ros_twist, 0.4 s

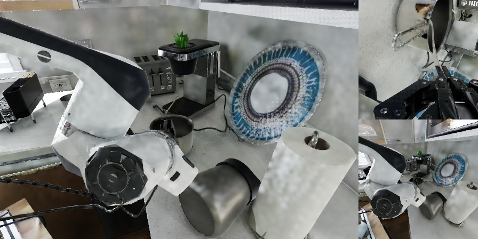R 473 -245 186, 75 43 -50, 37 36 86, 3. Camera 140 -559 536, 64 56 -52, 65 -76 -2

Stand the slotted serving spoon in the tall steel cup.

twist: {linear: {x: 0.068, y: 0.073, z: 0.177}, angular: {x: -0.49, y: 0.45, z: 0.02}}
gripper: {position: 0.000}
